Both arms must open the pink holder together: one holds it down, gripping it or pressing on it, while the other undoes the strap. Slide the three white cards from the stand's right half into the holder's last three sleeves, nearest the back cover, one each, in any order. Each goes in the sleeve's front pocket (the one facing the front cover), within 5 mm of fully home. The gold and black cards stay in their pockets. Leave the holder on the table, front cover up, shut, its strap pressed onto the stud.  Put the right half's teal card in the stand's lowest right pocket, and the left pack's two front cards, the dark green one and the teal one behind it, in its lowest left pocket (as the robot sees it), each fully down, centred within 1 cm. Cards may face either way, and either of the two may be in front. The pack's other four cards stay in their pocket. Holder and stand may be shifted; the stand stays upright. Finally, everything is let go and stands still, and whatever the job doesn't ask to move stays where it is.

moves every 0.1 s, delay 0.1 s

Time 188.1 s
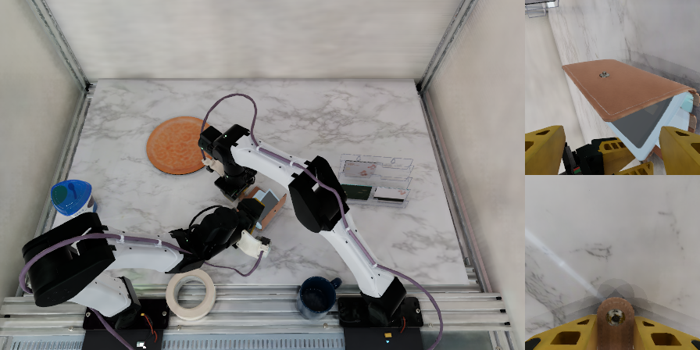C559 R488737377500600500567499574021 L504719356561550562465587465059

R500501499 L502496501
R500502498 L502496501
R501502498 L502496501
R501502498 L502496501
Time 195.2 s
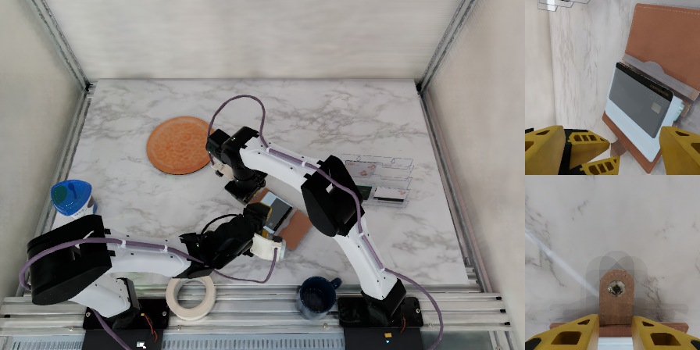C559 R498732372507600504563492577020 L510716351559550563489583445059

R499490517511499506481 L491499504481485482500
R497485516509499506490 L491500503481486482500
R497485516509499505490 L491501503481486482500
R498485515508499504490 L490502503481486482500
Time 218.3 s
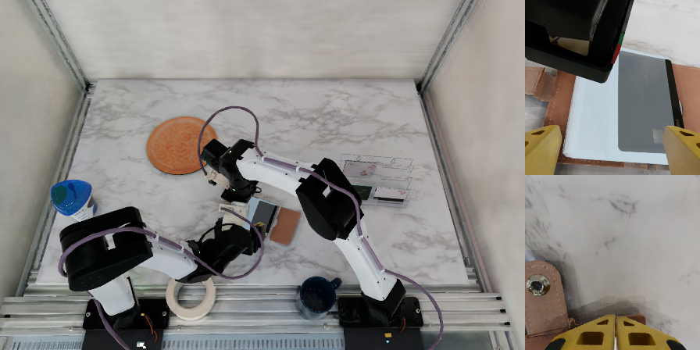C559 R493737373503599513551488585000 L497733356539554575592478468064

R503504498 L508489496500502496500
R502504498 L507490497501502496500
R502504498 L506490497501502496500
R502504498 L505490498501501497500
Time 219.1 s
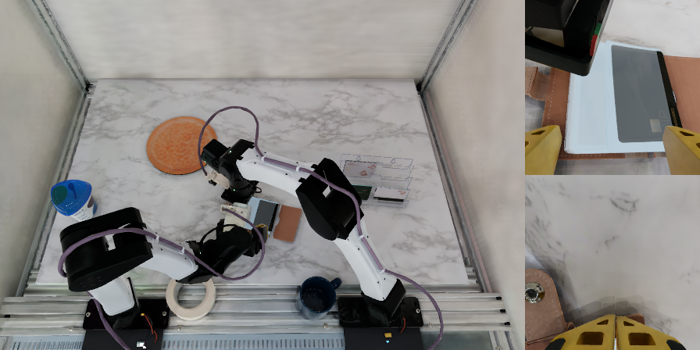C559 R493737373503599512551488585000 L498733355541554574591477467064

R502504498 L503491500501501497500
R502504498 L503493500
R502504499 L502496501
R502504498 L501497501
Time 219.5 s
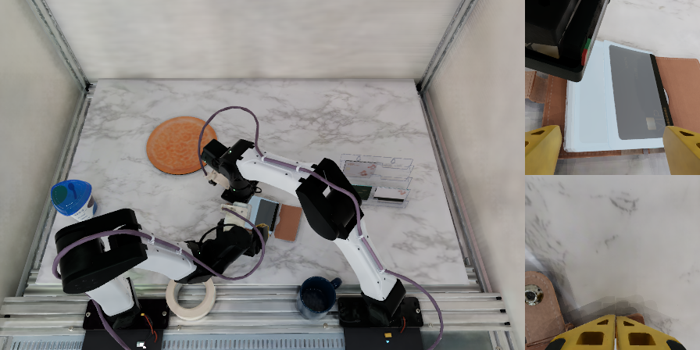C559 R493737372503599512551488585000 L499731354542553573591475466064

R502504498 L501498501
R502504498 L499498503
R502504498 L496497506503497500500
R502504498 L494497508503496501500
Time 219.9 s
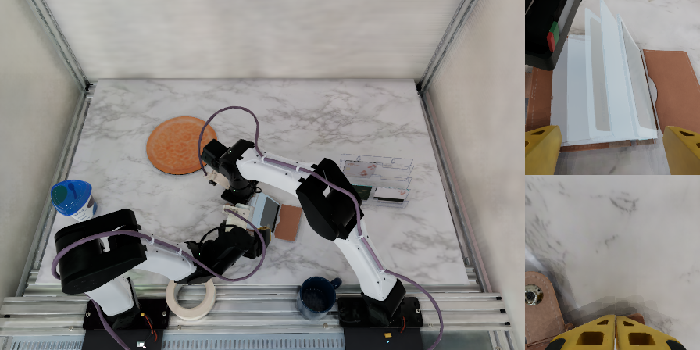C559 R493737372503599512551488585000 L501732352546554570589473463064

R502504498 L494498507503496501500
R502504498 L494498507503496501500
R502504498 L494498507503496501500
R502504499 L494499506502496501500
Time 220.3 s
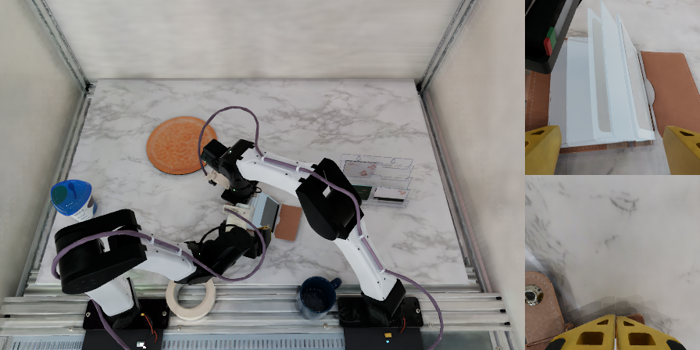C559 R493737372503599512551488585000 L501731353546553571589472463064

R502504498 L494501504501497502500
R502504498 L495502502501498502500
R502504499 L496503501
R502504499 L497503500
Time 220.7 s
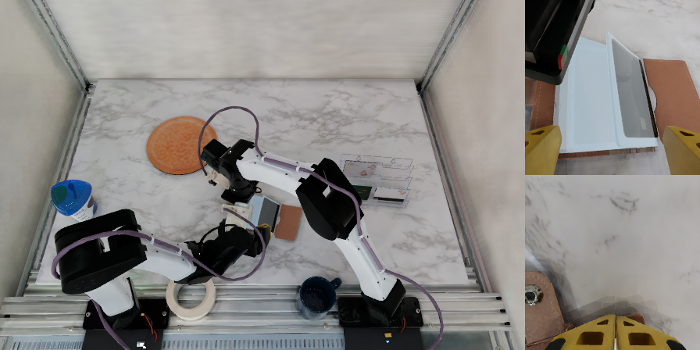C559 R493737372503599512551488585000 L500730354545552573589473464064

R502504498 L498503500
R502504498 L498503499
R502504499 L498503499
R502504498 L498503499
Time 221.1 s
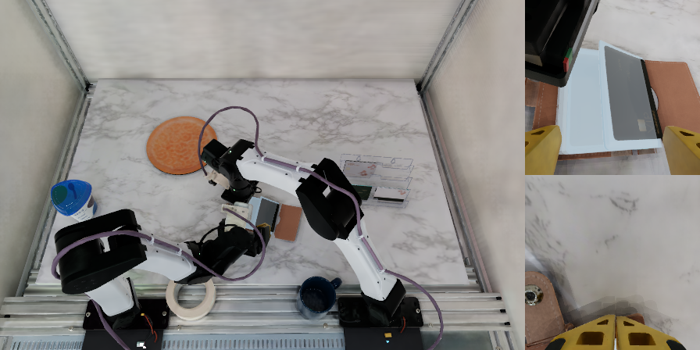C559 R493737372503599512551488585000 L500730354544551573590473465064

R502504498 L498503499
R502504499 L498503499
R502504498 L498503499
R502504498 L498503499
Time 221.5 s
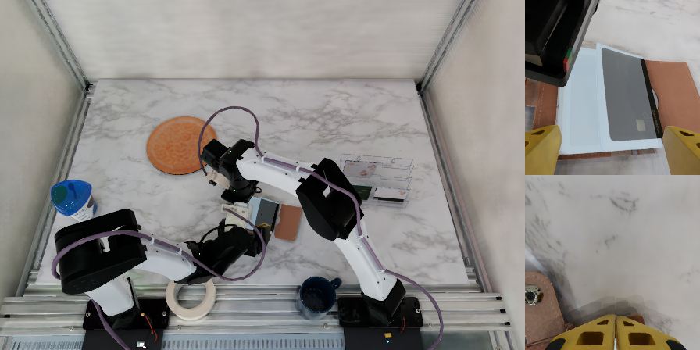C559 R493737372503599512551488585000 L500730354544551573590473465064

R502504498 L498503499
R502504499 L499503499
R502504498 L498503499
R502504498 L498503499
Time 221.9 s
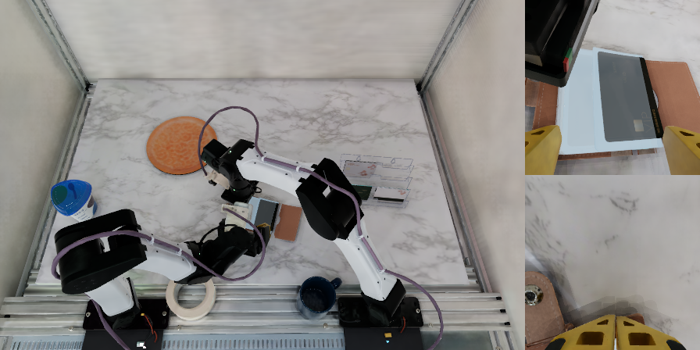C559 R493737372503599512551488585000 L500730354544551573590473465064

R502504499 L499503499
R502504498 L499502500
R502504498
R502504499
R501493498499501499514 L498493492499500501493
R500481498499500500508 L496485484499500501493
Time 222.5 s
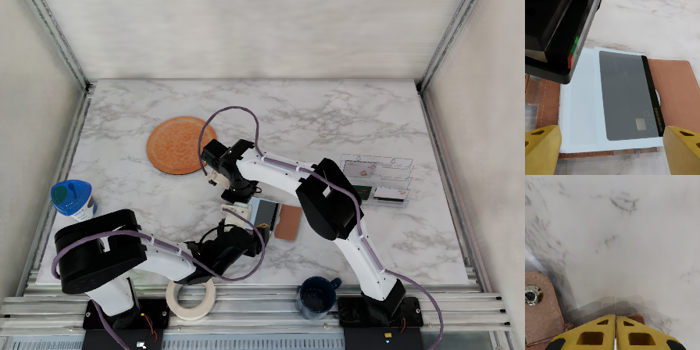C559 R493737373504599513551487585001 L500730354544552573590474465063

R499473499499503501511 L494481481501502504491
R498466497499505502500 L494480483502503506494
R501468497499513502513 L491491490504505513493
R506473496498520502509 L489499496506508520495
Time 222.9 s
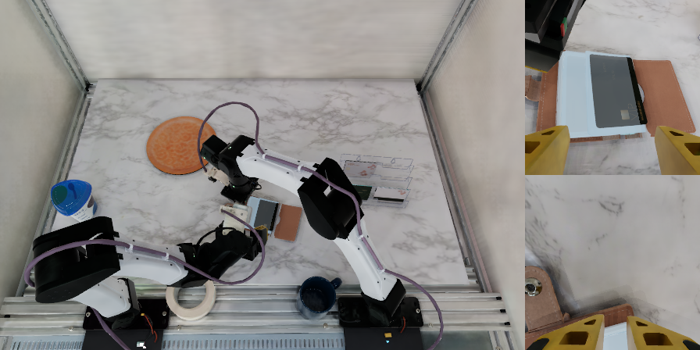C559 R493734374504599513552487584016 L499725350545551573589476462053

R509477495497525502514 L492499500508512523493
R510477497498528502510 L494496502509514523495
R510478498498530502515 L497492503509515522493
R509478498499531502510 L499491504509515522495
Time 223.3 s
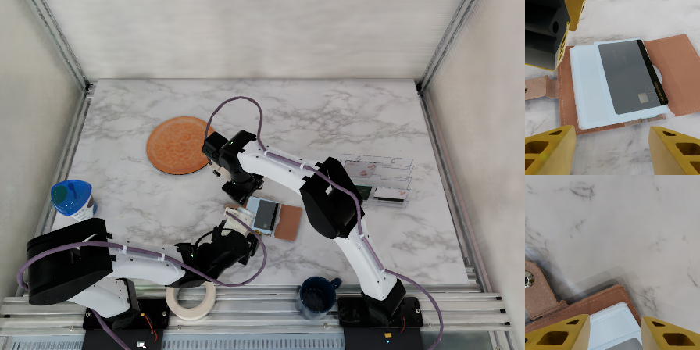C559 R495732373507599510567488573034 L496727349541556572587498451045

R509480497499531502514 L501490504508517521494
R509482496499531501510 L503489503508518521500
R509483496499531501514 L503489503508518520493
R509483497499532501510 L504489502508519520495
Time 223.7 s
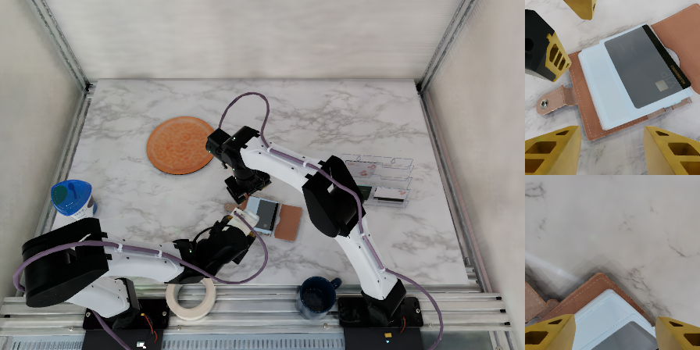C559 R498730374510599507584488553053 L493727351538559571577522441037

R510486496499532501514 L504489503507519520493
R510487496499532500510 L504489503507519520495
R510489496500531500514 L504488503507520519493
R510490495499531499510 L504489502507520519495
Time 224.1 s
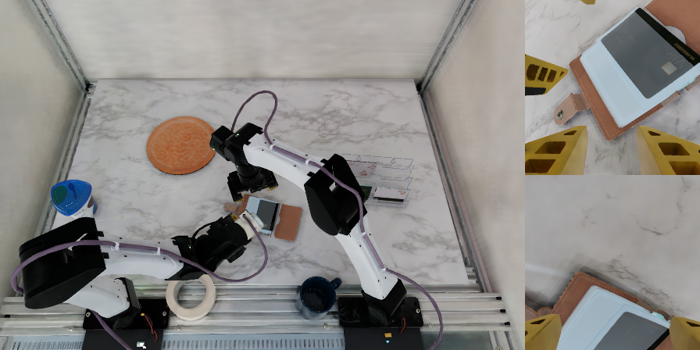C559 R501730374511599504595488528071 L492727352536562570559542432029

R511491495499531498514 L503490502507520519493
R513493494499531498510 L504490502506520519495
R509492494499524498505 L504490502506521518493
R507491494499516499500 L505489502506521518495
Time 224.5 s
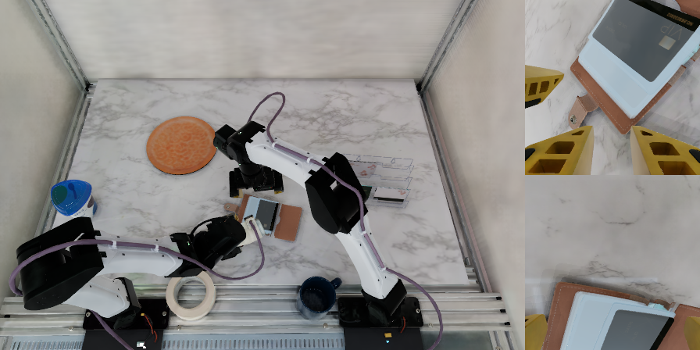C559 R503730375513599502599487503087 L490728353534566568536558426021

R505491493498510499500 L504490502506521517493
R505491493498507499500 L505490502506521517495
R505491493498505498500 L504490502506522517494
R505491494498505498500 L504490502506522517500
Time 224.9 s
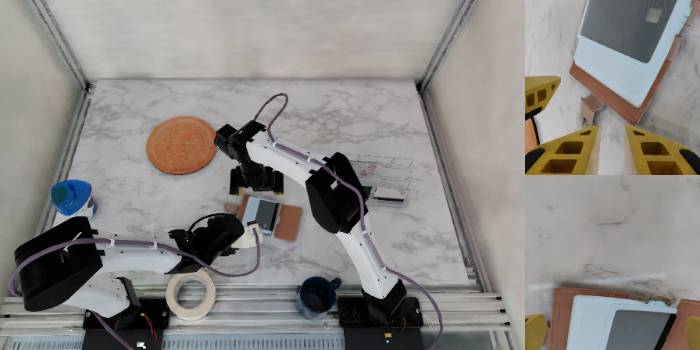C559 R503730375513599501599487495087 L488729354532568566509567426013

R504491495499504499500 L505490501506522517500
R501492498 L505490501506523517500
R499493500 L505491501505523516495
R498493502 L504491502505523516495
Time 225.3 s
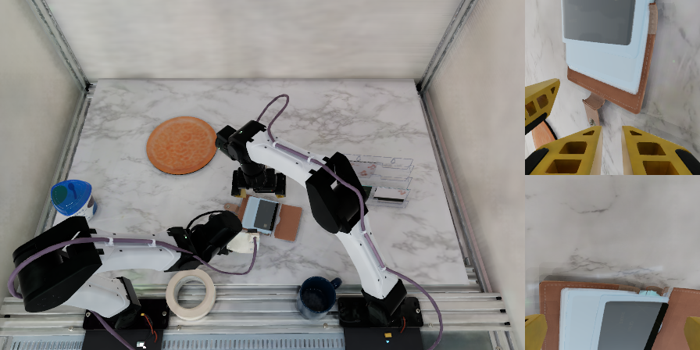C559 R505730373516599498598484492087 L487730355531571564481570431008

R498493502 L506493503504519512494
R498494502 L508493504503515508500
R498495501 L510493503501510503500
R498495501 L511495504500507500500
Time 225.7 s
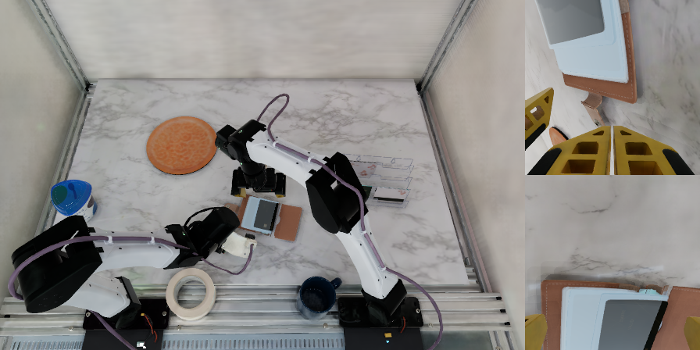C559 R505730373515599498598484491087 L485730356530573562461568438000

R499495501 L513497505500505499500
R498495501 L514498507499503497500
R499495501 L515496507500503496500
R499496501 L516491506500502494500
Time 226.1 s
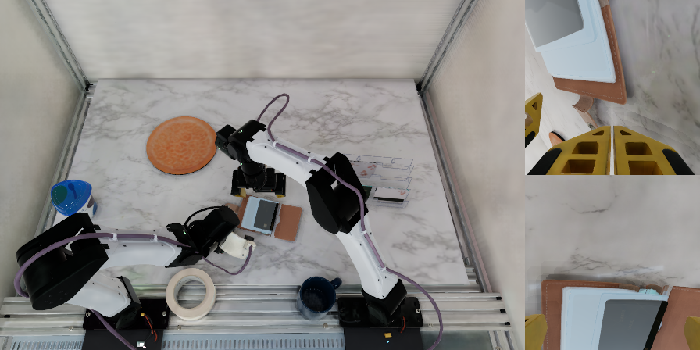C559 R505729373515599498598485491087 L485733356528575560456566439000

R499496501 L517488505501502494500
L516488505501502494500
L516488504501502494500
L515489504500502494500
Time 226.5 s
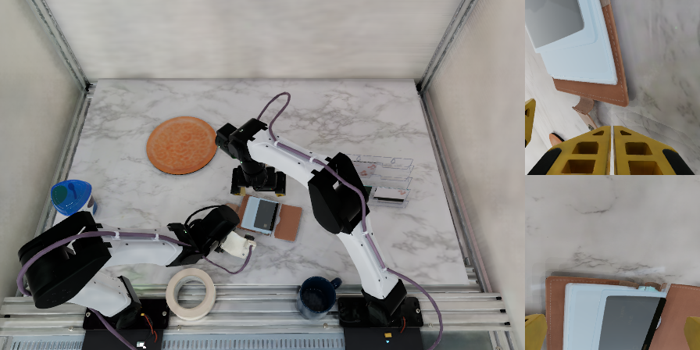C559 R505728373514599499599486491087 L485733357529574561456566440000

L513491503500501495500
L508495501500501497500
L503499500
hold
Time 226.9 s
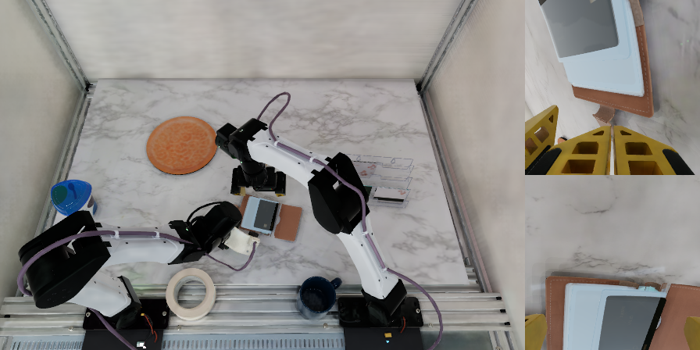C559 R505728373514599499599486491087 L489730358533572561458569441000

hold
hold
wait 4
R499507500499499499500 L501505500499500501500
R499511500498499498500 L501509500498500502500
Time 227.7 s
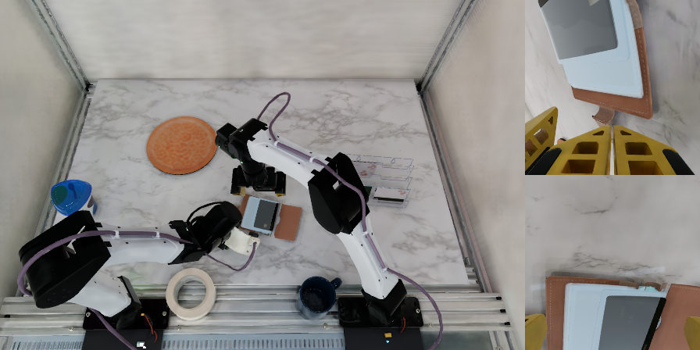C559 R505728373514599499599486491087 L489730358533573560458569441000

R498514500498499498500 L502511500498500503500
R499514500497499498500 L502506500
R500519499497500497500 L503503501499500501500
R499522498496499496500 L503503502
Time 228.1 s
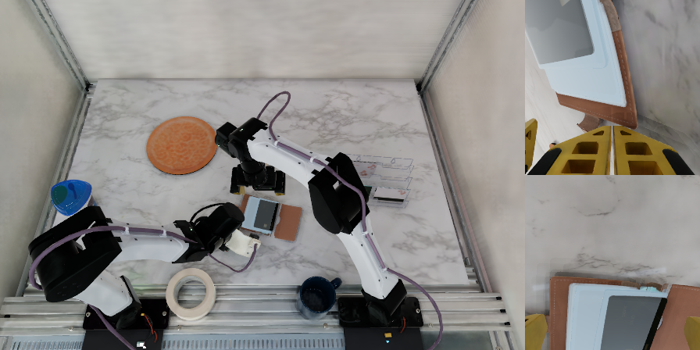C559 R504727374514599500599487491087 L489734358530575559455566439000

R500525498496499495500 L503505502499499502500
R500527498495499495500 L502507500498499502500
R501525497495500495500 L502505501
R501521497496500496500 L500503500
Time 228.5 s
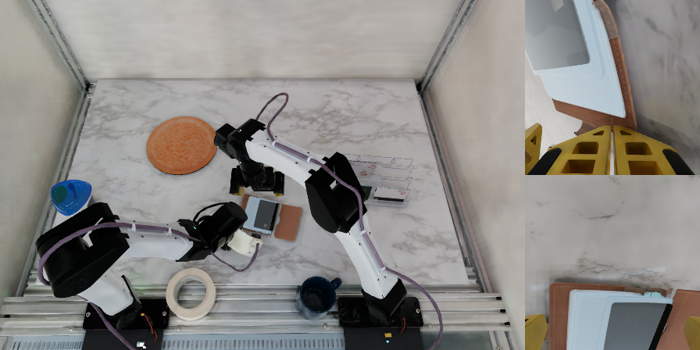C559 R504730374515599499599485491087 L490736358529576558454564439000

R501518496496500496500 L499502499
R502517496496500497500
R502517496496500497500
R502518496496499496500
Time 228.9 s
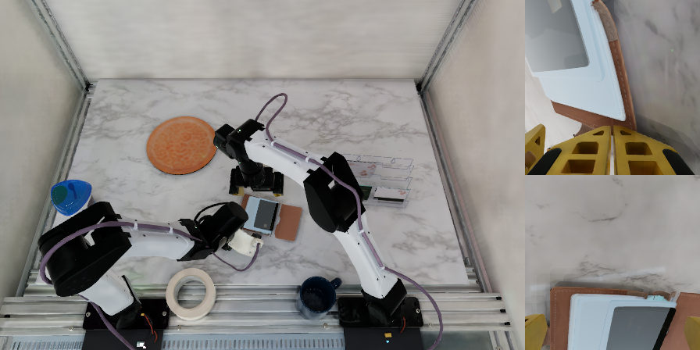C559 R503731374515599498598485491087 L490736358529576558454564438000

R502516496497499497500
R502510498498500498500
R501502499
hold
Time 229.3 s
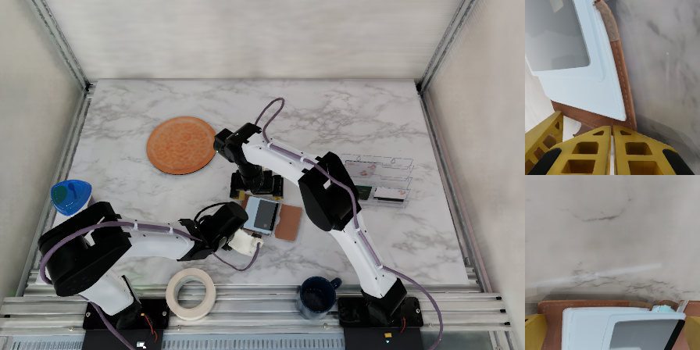C559 R504735373517598495598482492087 L490736358529576558455564438000

hold
R503500499 L499504499499501502500
R505501498499500499500 L500507499498501503500
R506501497 L499507499498501503500
R507500496 L498506498499500503500
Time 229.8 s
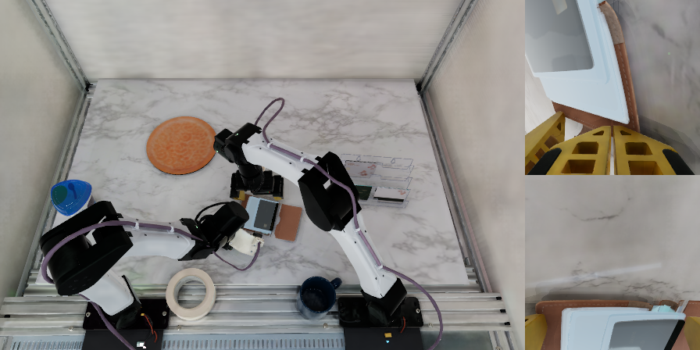C559 R504735373518598495598482492087 L490736359529576558455564438000

R508500495499499498500 L496507497498501503500
R509499496 L495506497498501503500
R509498496 L495506496498501503500
R508498496 L496507496498501503500
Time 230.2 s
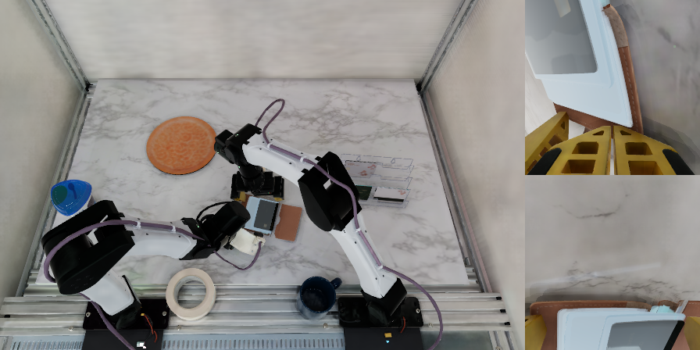C559 R504735373518598495598482492087 L491736359529576558455564438000

R508498496 L496506497498501503500
R508498496 L496506497498501503500
R508498496 L496506497498501503500
R508498496 L496506496498501503500
R508498496 L496506497498501503500
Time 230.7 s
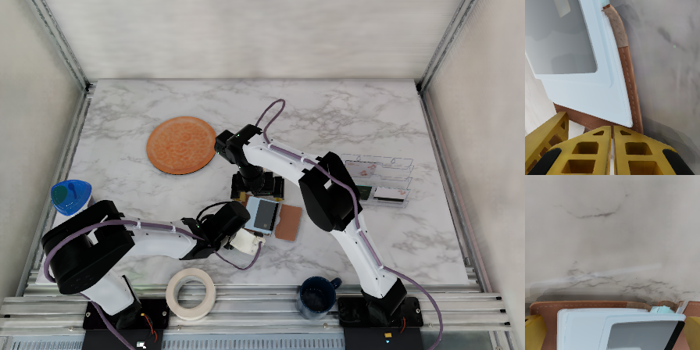C559 R504735373517598495598482492087 L491736359529576558455564438000

R508498496498500498500 L496506497498501503500
R507498496498500497500 L496506497498501503500
R506498497498500497500 L496506497498501503500
R506498497498500498500 L496506497498501503500
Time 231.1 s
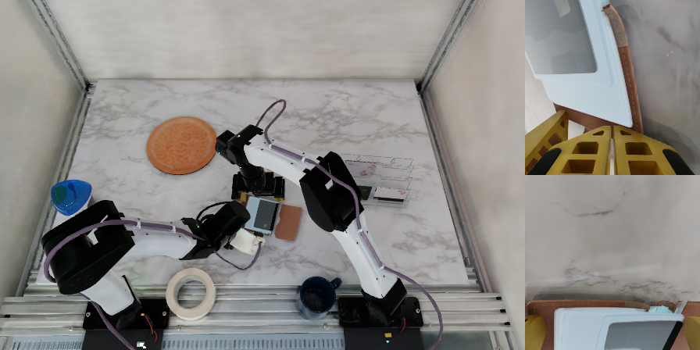C559 R505735372517598495598483492087 L491736359529576558455564438000

R508497496498500497500 L496506497498501503500
R510496495498500497500 L496506497498501503500
R510496495 L496506497498501503500
R511495495 L496506496498501503500
R509495496 L495506496498501503500
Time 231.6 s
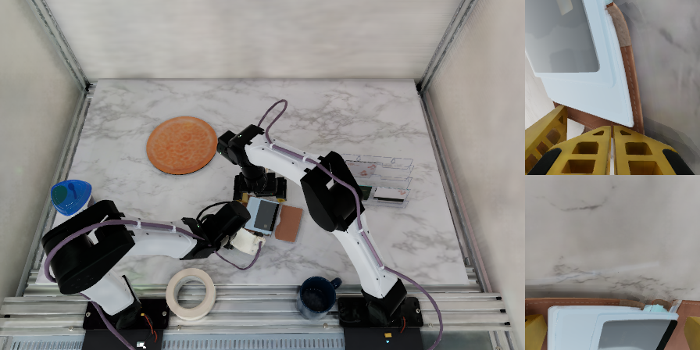C559 R506735372518598494598481493088 L491736359529576558455564438000

R506495498 L495506496498500503500
R504495499 L494506496499500503500
R504495499 L494506496499500503500
R504495499 L494506496
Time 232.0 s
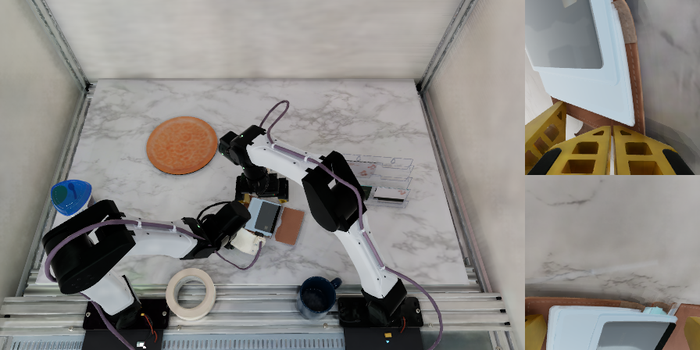C559 R507735371518598493598481493088 L491736359529576558455564438000

R504495499 L494506496499500503500
R504495499 L495506496
R504495499 L495505497
R504495499 L495505497
R502496500 L495505497
R501497500 L495505497
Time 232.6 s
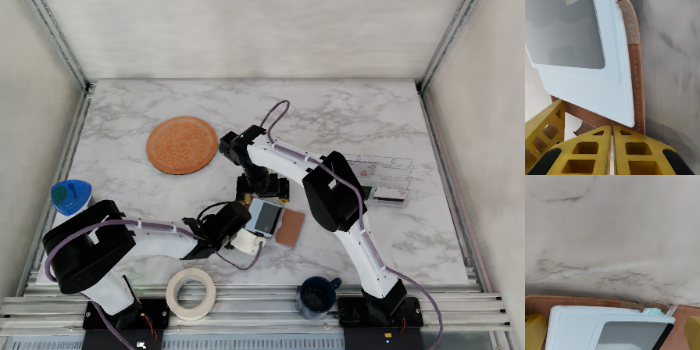C559 R508735371519598493598480493088 L491736359529576558455564438000

R501498501 L495505497
L495505497
L495505498
L495505497
R502500500500500500500 L495505497
R504500498499500499500 L495505497
R506500497 L495505497
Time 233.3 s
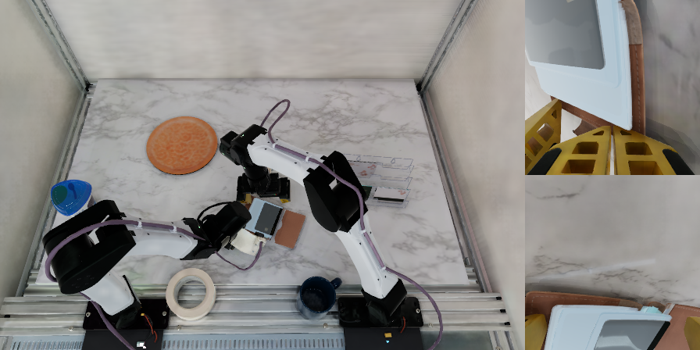C559 R509734370520598493598480493088 L491736359529576558455564438000

R507500496 L495505497
R502500496499506500500 L495505498
R496501498500512501500 L494505498
R491502498501518502500 L494506498
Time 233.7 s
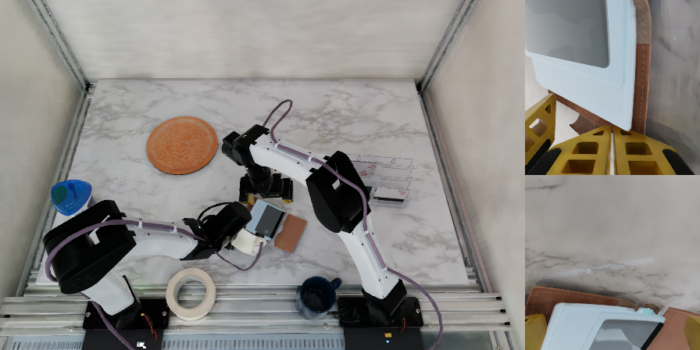C559 R511733369521597492597479492088 L492736359529576558455565438000

R487502499502521503500 L494508498498500503500
R487502500502518503500 L494508498498500503500
R488502501502514503500 L494509498498500503500
R490503501501510503500 L495511497497500504500
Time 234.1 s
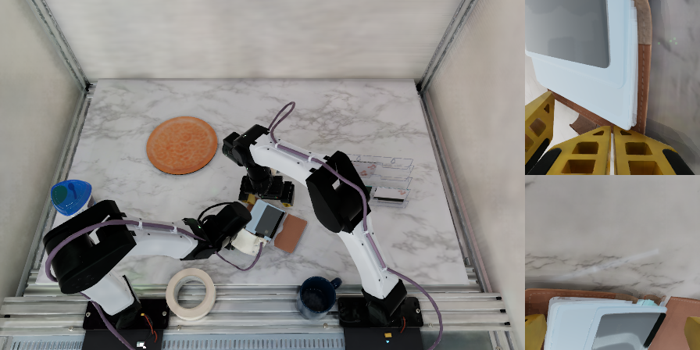C559 R511733368521597490595477480088 L492736359529576558455565438000

R491503501501508503500 L495511497497500503500
R493503500501507503500 L495510497497500503500
R493503500501507503500 L495510497497500503500
R493503500500506503500 L495510497497500503500
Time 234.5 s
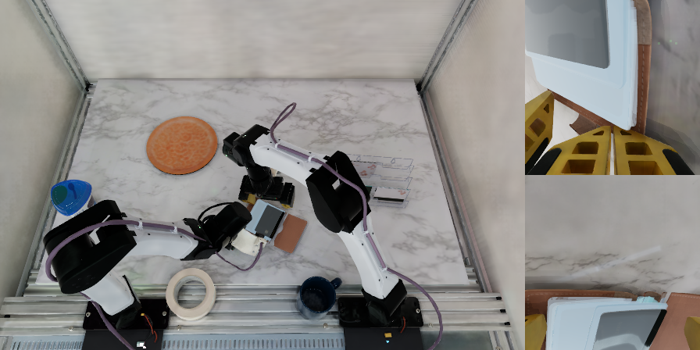C559 R511733368521597489594477476088 L492736359529576558455565438000

R493503501500505503500 L495510497497500503500
R493503501500505503500 L495510497497500503500
R493503501500505503500 L495510497497500503500
R493503501500505503500 L495510497497500503500
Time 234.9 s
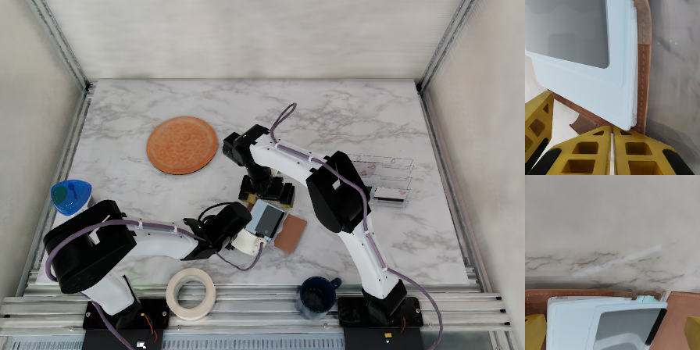C559 R511733368521597489594477475088 L492736359529576558455565438000

R493503501500504503500 L495511497497500503500
R493503501500503503500 L495511497497500503500
R493503502501502503500 L495510497497500503500
R493503502 L495510497497500503500
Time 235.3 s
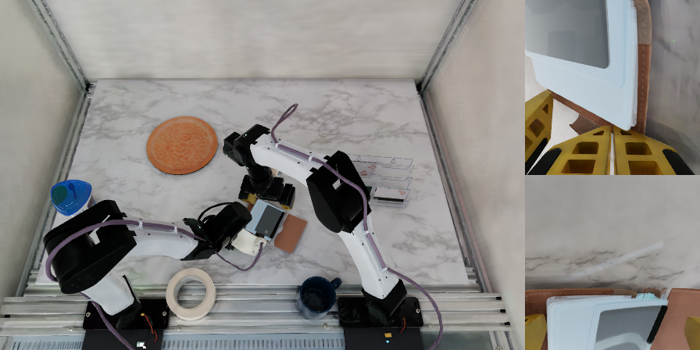C559 R511733367520597488593477472088 L492736359529576558455565438000

R494503502 L495510497497500503500
R494503503 L495510497497500503500
R495503503 L495510497497500503500
R495503503 L495510497497500503500
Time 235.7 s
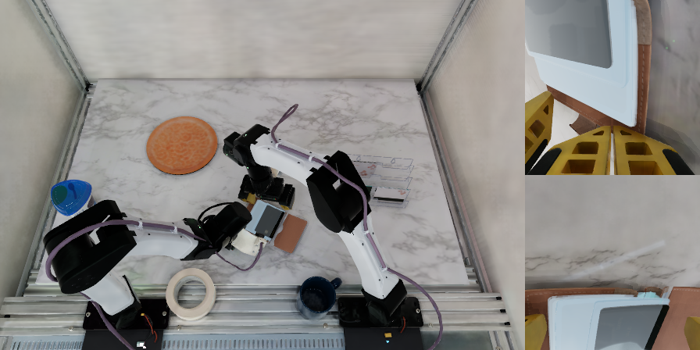C559 R510733367519597488593478471088 L492736359529576558455565438000

R496503502 L495510497497500503500
R498502501 L495510497497500503500
L495510497497500503500
L495511497497500503500
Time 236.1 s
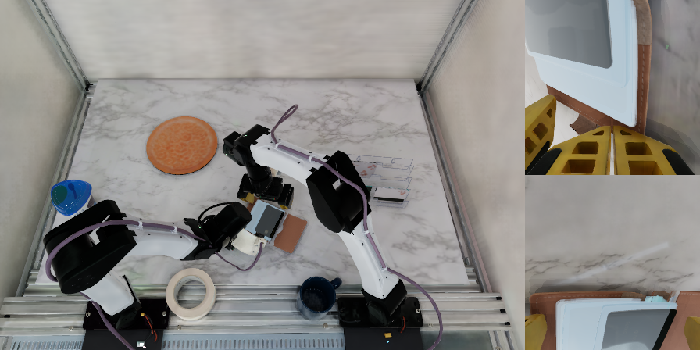C559 R510734368518598489593479470088 L492736359529576558455565438000

L495510497497500503500
L495510497497500503500
R502500499 L495510497497500503500
R503500499499499499500 L495510497497500503500
R504499498 L495510497497500503500
R504498498 L495510497497500503500
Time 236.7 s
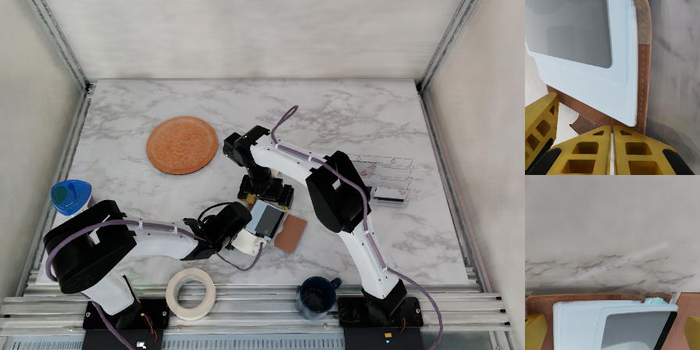C559 R510734368518598489593479470088 L492736359529576558455565438000

R505498497499499499500 L495511497497500503500
R505497498 L495511497497500503500
R505496498 L495510497497501503500
R507496498499499499500 L495510497497500503500
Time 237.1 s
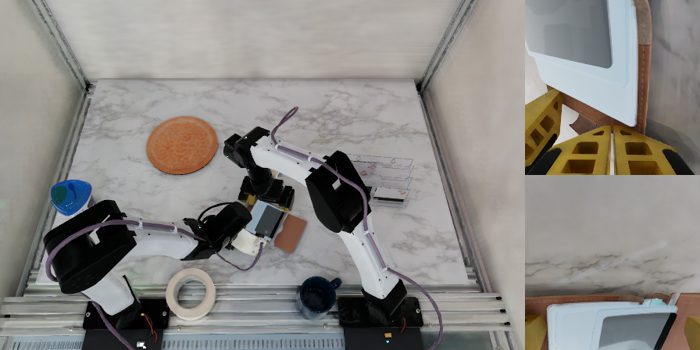C559 R510735367519598488593479470088 L492736359529576558455565438000

R507495498 L495510497497500503500
R506495498 L495510497497500503500
R506495498 L495510497497500503500
R507495498 L495510497497500503500
R506495498 L495510497497500503500
R506495497 L495510497497500503500
R506495498 L495510497497500503500
R506495497 L495510497497500503500
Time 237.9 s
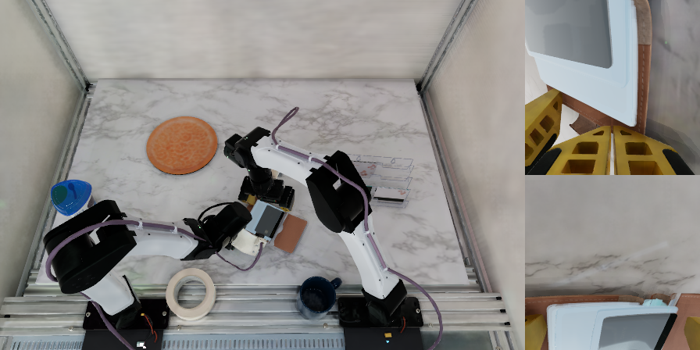C559 R510735367518598488593479471088 L492736359529576558455565438000

R506496497 L495510497497500503500
R506497497 L495511497497500503500
R506499497 L495510497497500503500
R505500497 L495510497497501503500
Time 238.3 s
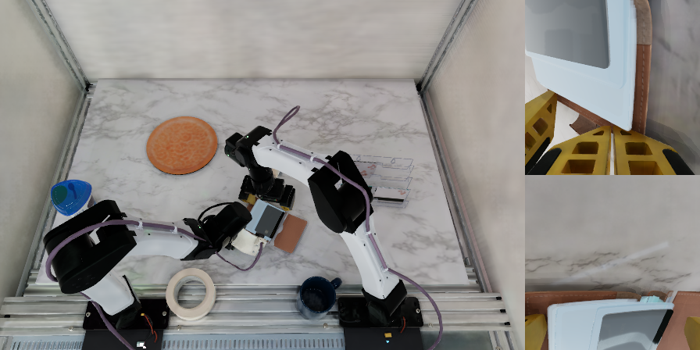C559 R511734367517598488594480471088 L492736359529576558455565438000

R505500497 L495510497497500503500
R505500497 L495510497497500503500
R505500497 L495511497497500503500
R505500497 L495510497497500503500
R505500497 L495510497497500503500
R505500497 L495510497497500503500
R503500498 L495510497497500503500
R500501500 L495510497497500503500
R498501501 L495510496497500503500
R496501502500500499500 L495511496497501503500
R496502502 L494511496497500503500
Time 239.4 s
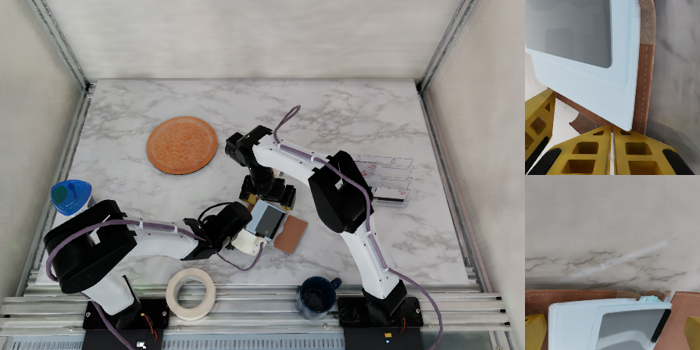C559 R511733367518598488593479471088 L492736359529576558455565439000

R494504504 L494511496497500503500
R493504504 L494511496497500504500
R493504504 L494511496497500504500
R493504504 L494510496497500503500
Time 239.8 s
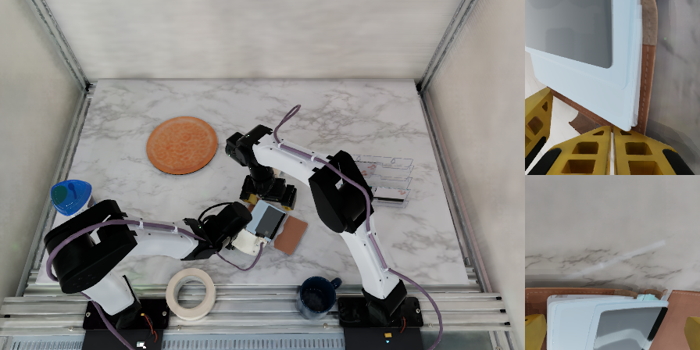C559 R512733367519597487593478471088 L492736359529576559455565439000

R494505504 L493510497497500503500
R493507504 L494511496497500503500
R493507504 L494511496497500503500
R493507504 L494510496497500503500
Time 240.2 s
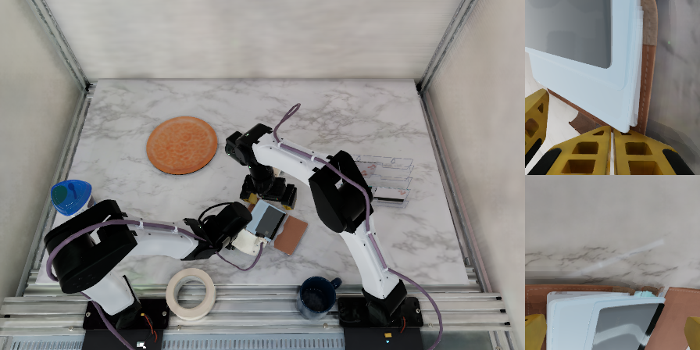C559 R512732367520597487593477471088 L492736359529576559455565439000

R494506504 L494510496497501503500
R495504504 L494510496497501503500
R495503504 L494511496497500503500
R496502504 L494511496497500503500
